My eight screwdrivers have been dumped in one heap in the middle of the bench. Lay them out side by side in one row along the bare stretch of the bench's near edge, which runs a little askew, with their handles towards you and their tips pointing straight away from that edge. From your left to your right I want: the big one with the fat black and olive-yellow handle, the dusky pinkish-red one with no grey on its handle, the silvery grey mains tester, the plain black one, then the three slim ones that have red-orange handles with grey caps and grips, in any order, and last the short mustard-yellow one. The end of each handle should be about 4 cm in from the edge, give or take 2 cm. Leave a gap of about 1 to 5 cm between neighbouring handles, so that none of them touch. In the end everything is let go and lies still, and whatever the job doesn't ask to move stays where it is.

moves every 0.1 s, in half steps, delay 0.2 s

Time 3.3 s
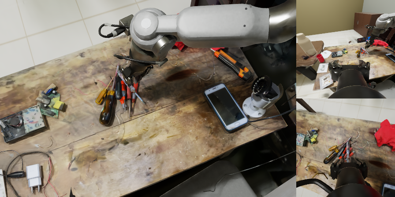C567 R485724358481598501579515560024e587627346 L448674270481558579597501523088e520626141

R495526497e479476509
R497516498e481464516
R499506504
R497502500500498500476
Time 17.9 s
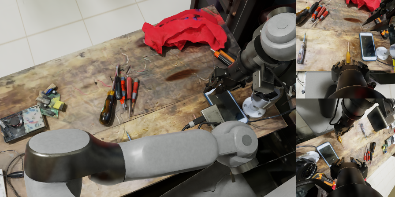C567 R542709344464593500407464504024e648593341 L543732316500595530590487542029e459632272

L428428477502514497500
R487502508498500499507 L394442474504516498500
R474504516497500498507 L377454470504518498500
R442508540496500492495 L365468466503518500500
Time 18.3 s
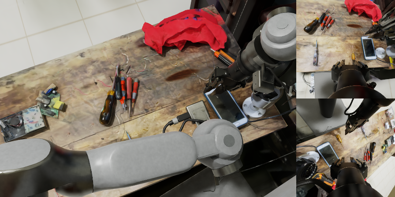C567 R542709344464593499407464504025e646594342 L531720313503595531592485535029e446624263

R418512557494502488491 L365472466503520500500e420430353
R394512574494502488493 L362476466503518500500e441438341
R392520580493502485500e365542542 L365478469504516498500
R387526587492502484500e356550528 L364478470504518498500
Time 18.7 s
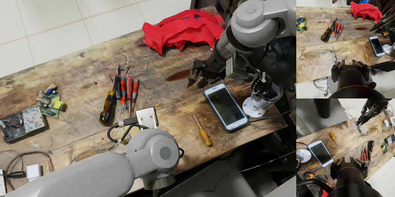C567 R528710350469595494405469506022e631597350 L504714306509594532597484520029e428607237

R388532583490504486500 L361482468503516500500
R398532582493504485500 L366488472503514502500
R409530578493504485500 L378490475504512501500
R439524559495504489500 L412492482503508500500
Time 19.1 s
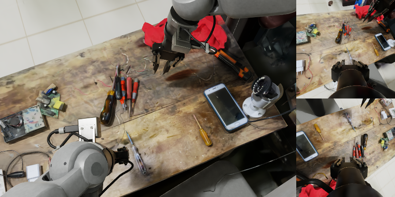C567 R504715364479597486402480506021e601605355 L478710299516593533598482505029e423595210

R466518545499506494500 L440496487502504501500
R492512526501504496500e474518489 L478498497
R500504507 L493500500
hold
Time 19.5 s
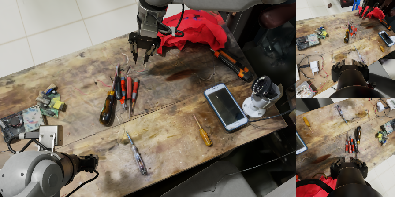C567 R492719374485597484401486508021e580609353 L462708296518592534598482498029e425590199

R503502500
R504504501
R504504501
hold
hold
